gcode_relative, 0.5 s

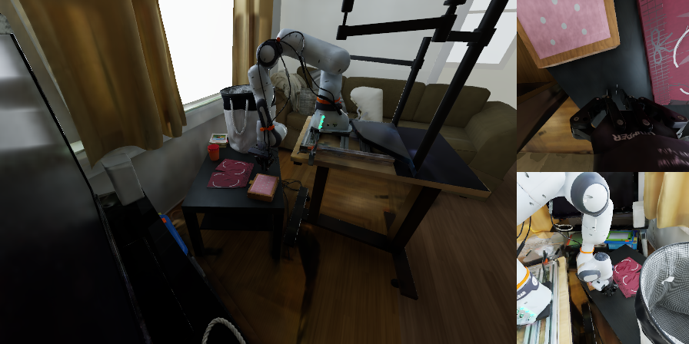R 318 99 19, -3 1 -100, 98 -20 -3, 27. Camera -36 1172 744, 29 -78 -55, -94 -35 0

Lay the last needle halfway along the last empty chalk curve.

G91 G1 X-0.3 Y0.5 Z-7.3 A0.2 B0.0 C-0.2 S26.4
